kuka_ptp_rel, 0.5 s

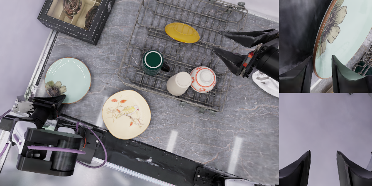R joints 18 101 123 -56 -37 99, 374 -44 421, 43 78 -45, -65 -8 -76, 39. L joints 95 69 18 -36 47 1, 115 418 23, 72 10 -68, 69 1 73, 26. Camera 149 86 878, 11 4 -99, 32 -95 0

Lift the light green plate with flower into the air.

R: PTP_REL {A1 -0.04, A2 0.11, A3 0.17, A4 -0.10, A5 -0.03, A6 -0.03}
R: GRIP(39.9)
L: PTP_REL {A1 -0.53, A2 -0.33, A3 0.12, A4 -0.04, A5 -0.45, A6 -0.47}
L: GRIP(22.5)
